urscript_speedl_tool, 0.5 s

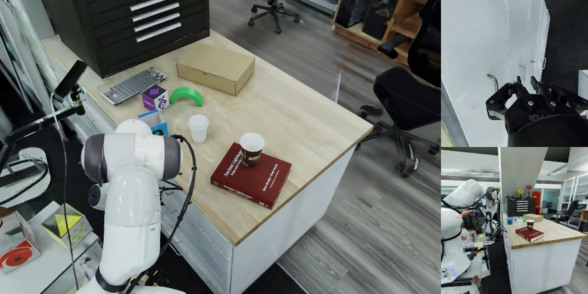R -250 1196 725, 45 81 37, -62 59 -53, 33. Camera 1017, 0 75 66, 100 0 0

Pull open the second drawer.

speedl(in_tool([-0.037, 0.006, 0.039, -0.01, 0.02, -0.03]), a=5)
rq_move(158)
